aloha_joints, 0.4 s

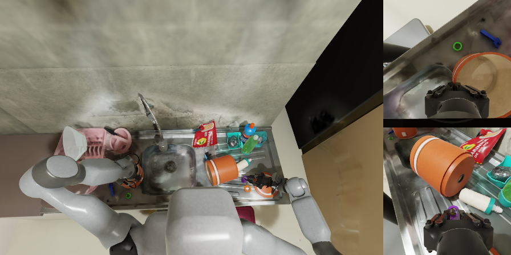R joints 43 -28 -95 109 32 -8 -58, 293 -376 190, 32 55 -77, 86 -51 0, 22. L joints 98 56 -27 -126 61 -25 5, 306 296 206, 0 0 -100, 55 83 0, 5. Camera 31 -9 1378, 47 -3 -88, -4 -100 1
[1.707, 0.979, -0.473, -2.198, 1.062, -0.441, 0.081, 0.06, 0.749, -0.493, -1.664, 1.901, 0.563, -0.136, -1.017, 0.25]

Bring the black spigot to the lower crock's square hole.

[1.709, 0.979, -0.471, -2.197, 1.062, -0.440, 0.081, 0.47, 0.764, -0.530, -1.598, 1.936, 0.614, -0.220, -1.027, 0.25]
